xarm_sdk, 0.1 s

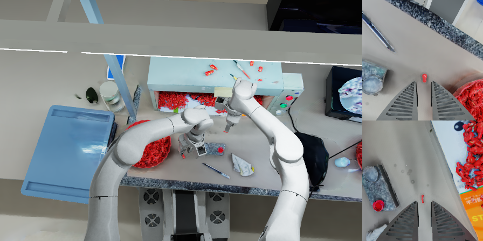R 571 -232 48, -10 5 -99, 88 -46 -11, 27. L 457 -11 47, -8 19 -98, -33 92 20, 30. Camera 73 14 1308, 40 -1 -92, -5 -100 -1
right.set_servo_cartesian([571.2, -232.1, 47.6, -173.8, 0.1, 62.4])
right.set_gripper_position(191)
left.set_servo_cartesian([456.7, -11.0, 46.9, 168.3, -0.5, -160.5])
left.set_gripper_position(214)

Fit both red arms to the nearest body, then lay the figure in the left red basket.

right.set_servo_cartesian([567.3, -232.2, 41.0, -175.8, 0.3, 62.0])
right.set_gripper_position(169)
left.set_servo_cartesian([457.3, -5.2, 40.9, 172.4, 0.2, -160.5])
left.set_gripper_position(212)
